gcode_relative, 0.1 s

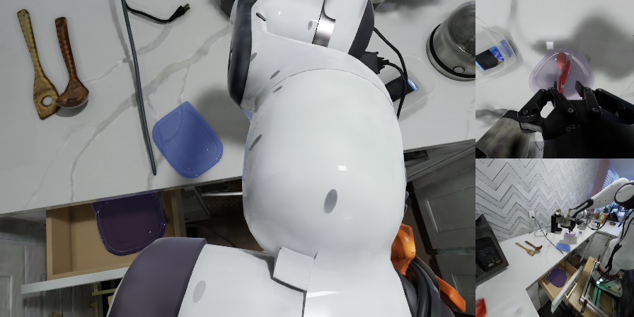R 481 -262 78, 8 -1 -100, 11 99 0, 49. Camera 136 -28 763, 26 -7 -96, -26 -96 0

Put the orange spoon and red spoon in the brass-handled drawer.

G91 G1 X-0.9 Y-0.6 Z-9.3 A0.0 B0.0 C0.0 S47.9
